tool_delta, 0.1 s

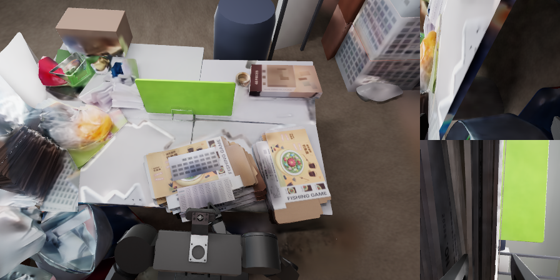R 9 1308 375, -37 10 92, -5 -99 9, 34. L -385 1358 224, -13 41 90, 40 85 -33, 98. Camera 1410, 1 86 51, 100 -1 0

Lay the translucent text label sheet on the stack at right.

R499505511498498502501 L499501498499500501501
